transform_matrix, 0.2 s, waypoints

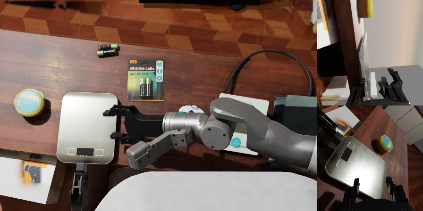R 272 154 72, 8 90 -42, 73 23 64, 54. L 173 225 28, 100 0 -1, 1 -1 100, 32. Camera 116 43 878, 25 1 -97, 3 -100 0
right matrix: -0.680 0.728 0.085 0.272 0.363 0.234 0.902 0.154 0.637 0.644 -0.424 0.072; gripper: 0.054
left matrix: 0.001 0.005 1.000 0.173 1.000 -0.008 -0.001 0.225 0.008 1.000 -0.005 0.028; gripper: 0.032

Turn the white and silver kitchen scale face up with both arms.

right matrix: -0.659 0.745 0.102 0.275 0.373 0.205 0.905 0.152 0.654 0.634 -0.413 0.071
left matrix: 0.008 0.001 1.000 0.177 1.000 -0.006 -0.008 0.226 0.006 1.000 -0.001 0.028
